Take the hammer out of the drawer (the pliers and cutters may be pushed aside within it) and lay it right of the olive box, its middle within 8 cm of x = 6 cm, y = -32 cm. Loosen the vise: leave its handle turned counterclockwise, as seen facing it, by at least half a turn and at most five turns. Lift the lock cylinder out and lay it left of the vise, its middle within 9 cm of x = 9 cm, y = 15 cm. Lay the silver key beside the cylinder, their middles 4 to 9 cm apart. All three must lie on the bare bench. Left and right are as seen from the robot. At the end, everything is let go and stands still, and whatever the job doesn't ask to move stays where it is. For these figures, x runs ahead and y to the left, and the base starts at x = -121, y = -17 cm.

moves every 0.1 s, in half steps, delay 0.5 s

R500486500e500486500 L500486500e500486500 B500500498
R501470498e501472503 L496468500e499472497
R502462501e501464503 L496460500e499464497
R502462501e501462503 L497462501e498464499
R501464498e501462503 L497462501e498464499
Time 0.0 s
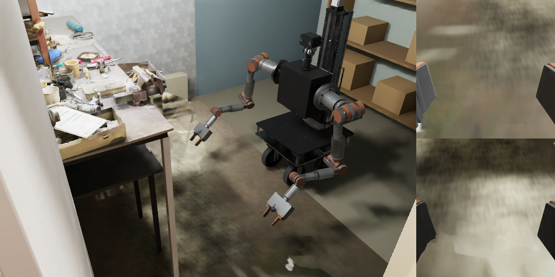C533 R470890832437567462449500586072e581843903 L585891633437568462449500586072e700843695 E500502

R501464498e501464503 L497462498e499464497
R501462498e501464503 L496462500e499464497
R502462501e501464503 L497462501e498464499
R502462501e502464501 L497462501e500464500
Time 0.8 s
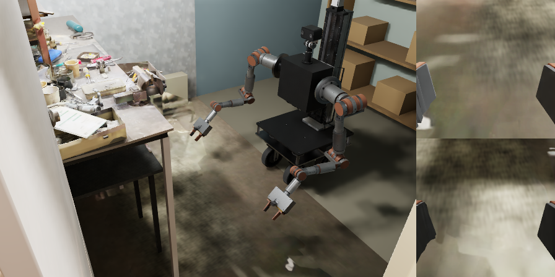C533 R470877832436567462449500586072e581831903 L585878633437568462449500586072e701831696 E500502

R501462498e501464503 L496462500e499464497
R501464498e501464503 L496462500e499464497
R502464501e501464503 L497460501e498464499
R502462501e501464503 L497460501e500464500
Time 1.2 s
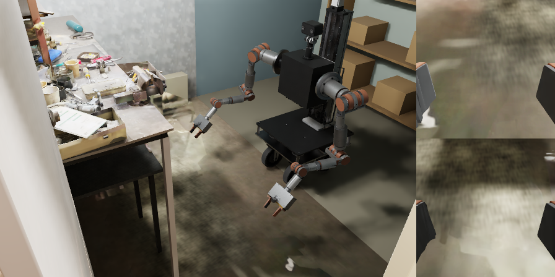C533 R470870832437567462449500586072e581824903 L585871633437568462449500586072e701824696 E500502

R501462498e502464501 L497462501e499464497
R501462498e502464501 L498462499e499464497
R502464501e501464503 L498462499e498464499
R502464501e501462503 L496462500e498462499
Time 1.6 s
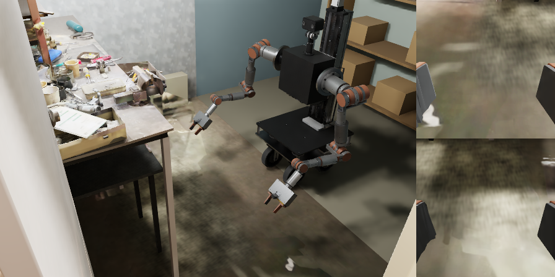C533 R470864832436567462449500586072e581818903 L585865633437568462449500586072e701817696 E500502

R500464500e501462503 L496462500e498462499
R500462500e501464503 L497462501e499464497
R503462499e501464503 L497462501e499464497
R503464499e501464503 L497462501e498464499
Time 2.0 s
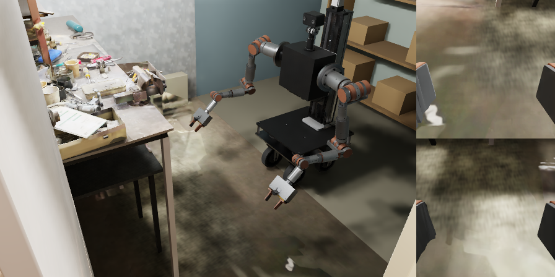C533 R470857832436567462449500586072e581811903 L585858633437568462449500586072e701811696 E500502

R500464500e502464501 L498462499e498464499
R500462500e502464501 L498462499e499464497
R502462501e501464503 L496460500e499464497
R503464499e501464503 L496462500e498464499
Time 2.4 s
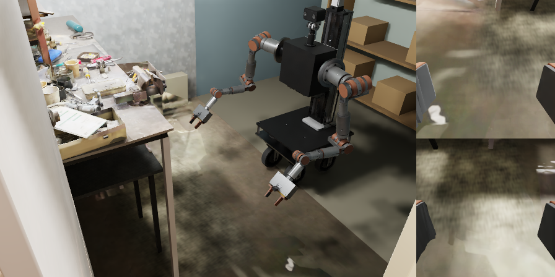C533 R470850832437567462449500586072e581804903 L585851633437568462449500586072e701803696 E500502

R501464498e501462503 L497462501e498464499
R500462500e499462502 L497462501e501462498
R502462501e501464503 L497462501e499464497
R503464499e501464503 L497462501e498464499
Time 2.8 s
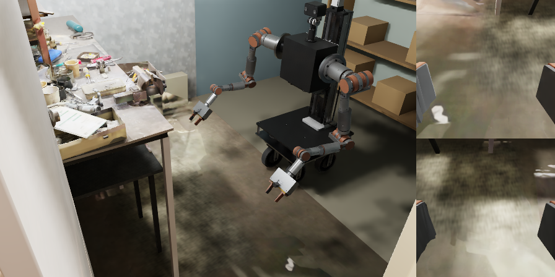C533 R470843832436567462449500586072e581797903 L585844633437568462449500586072e701796696 E500502

R500464500e502464501 L496462500e498464499
R500462500e502464501 L497462498e499464497
R501462498e501464503 L498462499e499464497
R500464500e501462503 L497462501e500464500
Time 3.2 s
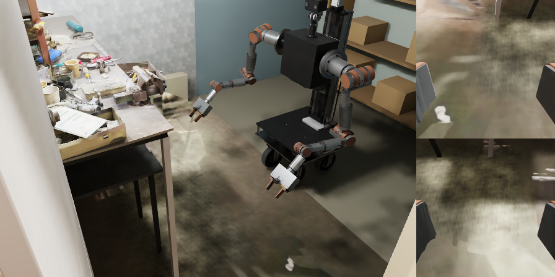C533 R470836832436567462449500586072e581790903 L585837633437568462449500586072e701789696 E500502

R502464501e501462503 L497462501e498464499
R503462499e501464503 L497460501e499464497
R503464499e501464503 L498462499e499464497
R500464500e502464501 L496462500e498464499
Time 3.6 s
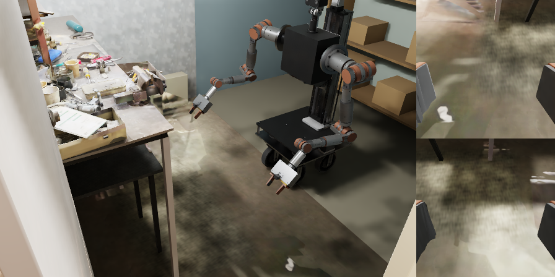C533 R470828832436567462449500586072e581782903 L585829633437568462449500586072e701782696 E500502

R500464500e502464501 L496462500e498464499
R501462498e501464503 L497460501e499464497
R502462501e501462503 L498462499e501464498
R502462501e501462503 L498462499e498464499
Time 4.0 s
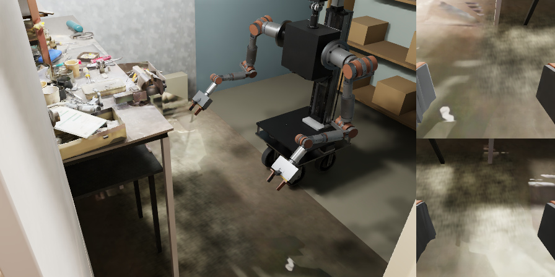C533 R470821832436567462449500586072e581775903 L585822633437568462449500586072e701775696 E500502

R503464499e501464503 L497462501e498464499
R501464498e501464503 L496462500e499464497
R500464500e502464501 L496462500e499464497
R502462501e502462501 L497462501e498464499
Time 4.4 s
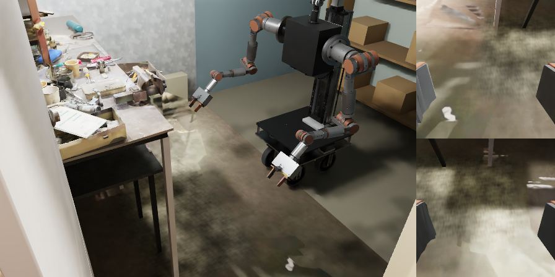C533 R470815832436567462449500586072e581769903 L585816633437568462449500586072e701769696 E500502

R502462501e501462503 L497462501e500464500
R501464498e501464503 L498462499e499464497
R501464498e501464503 L497462501e499464497
R500462500e501464503 L496460500e498464499
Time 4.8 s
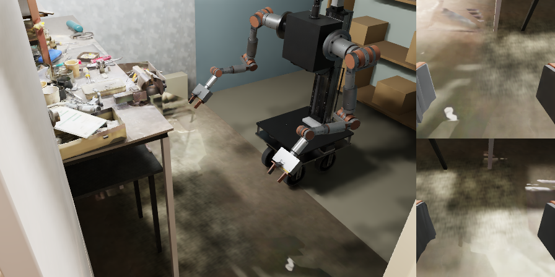C533 R470808832436567462449500586072e581762903 L585809633437568462449500586072e701762696 E500502

R502462501e501464503 L496462500e498464499
R502462501e501462503 L498462499e499462497
R500464500e501462503 L498462499e501462498
R500464500e502464501 L497462501e498464499
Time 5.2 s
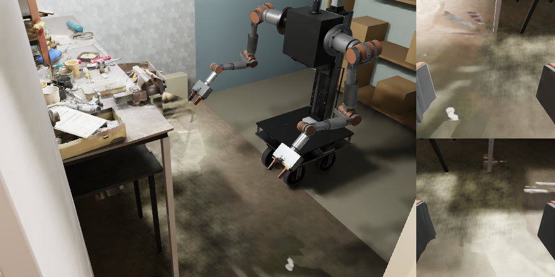C533 R470800832436567462449500586072e581754903 L585801633437568462449500586072e701754696 E500502

R503476499e502476501 L497474501e498476499
R503488499e501490503 L497488501e498490499
Re501496503 L496496500e498496499
Re501496503 L496496500e499496497
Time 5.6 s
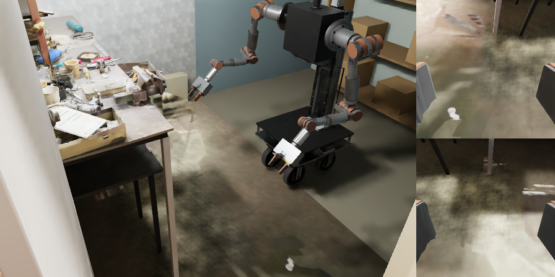C533 R470794832436567462449500586072e581748903 L585795633437568462449500586072e701748696 E500502

Re502496501 L497496501e499496497
Re502496501 L498496499e500496500
hold
hold
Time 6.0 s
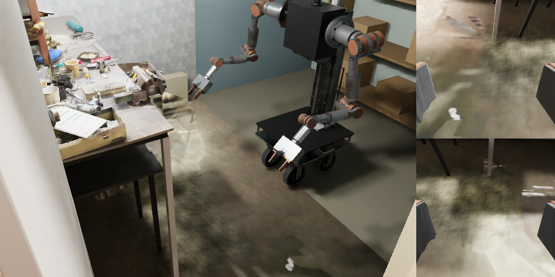C533 R470790832436567462449500586072e581744903 L585791633437568462449500586072e701744696 E500502

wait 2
R496498502e496498502
R490492506e487496511
R480482511500496500500e475492523
R469470517501492503500e462488534
R462460522501492503500e449484544
R455450525501490503500e438476552
R449436528502488504500e426468559
R446426529502486504500e419458564
R446412526502482504500e412446569
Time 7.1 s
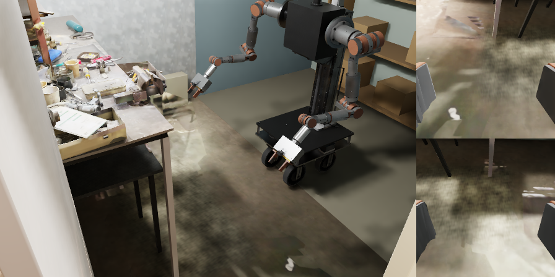C533 R467787834437567460446500584072e575743908 L585791633437568462449500586072e700744696 E500502

R448400526504480505500e407432569
R452388523504480505500e404418569
R461378519507478504500e404404567
R470368515510474503500e402388561
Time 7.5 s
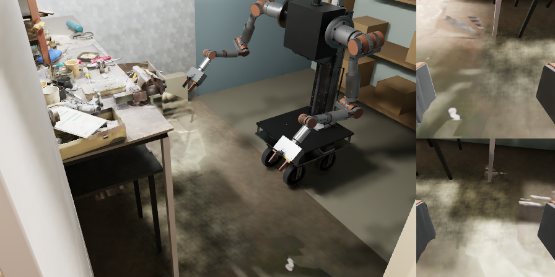C533 R458777838440566456440499580072e563737918 L585791633437568462449500586072e700744696 E500502

R481362510510474503500e408376555
R494354503511472502500e414360549
R507354500513470501500e423352537
R522352494515470502500e435342529
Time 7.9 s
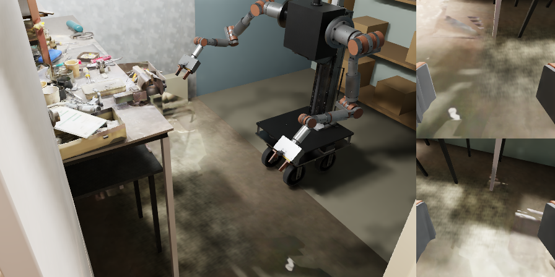C533 R448752844447567448427496569072e542719934 L585791633437568462449500586072e700744695 E500502

R538352490518470501500e445332519
R554358487521468500500e458328508
R566362485521468500500e471326497
R584384482525470496500e486330485
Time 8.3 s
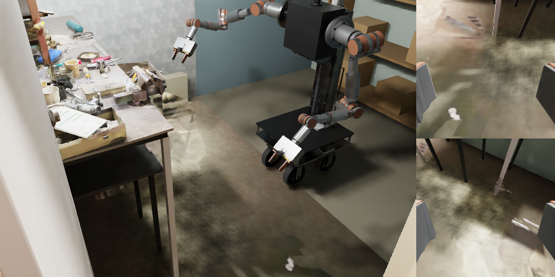C533 R447726844457570443416492553072e525695943 L585791633437568462449500586072e700744695 E500502

R587384485524474495500e500334477
R593390482523472497500e509340468
R597406484524474495500e521354464
R600418486525478496500e528362456
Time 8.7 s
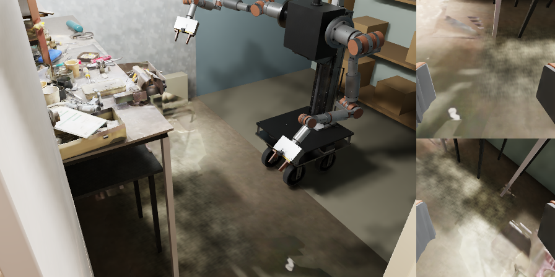C533 R456694842471577444406487531072e515660947 L585791633437568462449500586072e700744695 E500502

R602426487525480496500e537372452
R598436487524480495500e541386450
R592448488522482494500e542400451
R584456491519486495500e543416453
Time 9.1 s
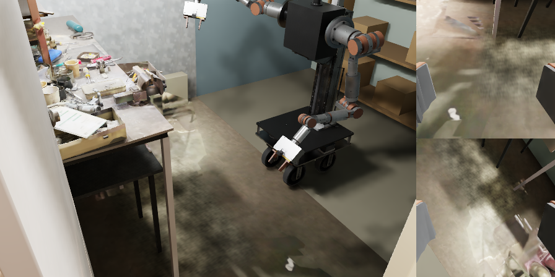C533 R479668838488588455401489505072e516623941 L584791633437568463449500586072e700744695 E500502

R574464492516490496500e540428458
R561472494515492497500e535444463
R550478497513492498500e530456469
R536486498508494498500e522470478
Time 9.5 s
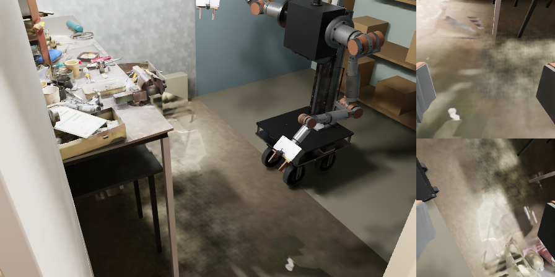C533 R498656836497595468401493490072e522601932 L584791633437568463449500586072e700744695 E500502

R520492498e512482486
R507496500e505492496
hold
hold
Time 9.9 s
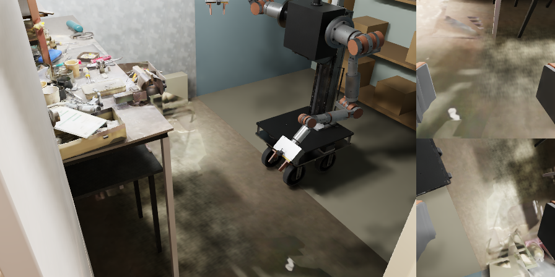C533 R513649834502598479402498482072e529587924 L584791633437568463449500586072e700744695 E500502

hold
hold
B505502502
B509503503
